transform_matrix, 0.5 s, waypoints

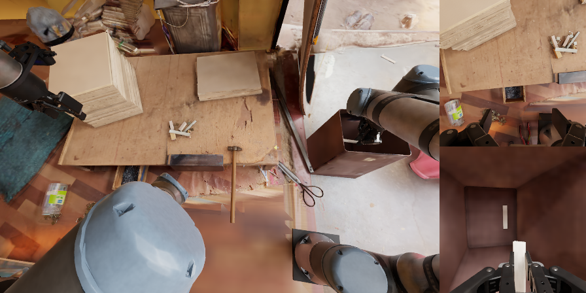R 451 -489 37, -22 0 -98, -97 -2 22, 18. L 297 502 331, -1 0 -100, 2 -100 0, 88. Camera 81 -4 767, 36 11 -93, 13 -99 -7
right matrix: 0.020 -0.975 -0.222 0.451 -1.000 -0.020 -0.001 -0.489 -0.004 0.222 -0.975 0.037; gripper: 0.018
left matrix: 1.000 0.017 -0.006 0.297 0.017 -1.000 -0.001 0.502 -0.006 0.001 -1.000 0.331; gripper: 0.088

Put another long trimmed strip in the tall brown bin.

right matrix: 0.022 -0.974 -0.226 0.447 -1.000 -0.022 -0.002 -0.491 -0.003 0.226 -0.974 -0.126; gripper: 0.000
left matrix: 1.000 0.017 -0.008 0.297 0.017 -1.000 -0.002 0.502 -0.008 0.002 -1.000 0.331
